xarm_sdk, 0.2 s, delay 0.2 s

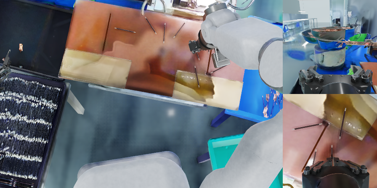R 499 -300 19, 20 4 -98, -15 99 1, 4. L 541 326 154, 93 -25 -27, -26 -96 -1, 88. Camera 85 -47 1136, 25 -4 -97, -15 -99 0
right.set_servo_cartesian([499.0, -299.7, 18.7, 179.5, 11.8, -171.5])
right.set_gripper_position(35)
left.set_servo_cartesian([540.5, 326.1, 153.6, -178.8, -74.3, -16.4])
left.set_gripper_position(850)

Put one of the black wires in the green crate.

right.set_servo_cartesian([478.6, -306.8, 53.0, 179.6, 12.0, -171.5])
right.set_gripper_position(0)
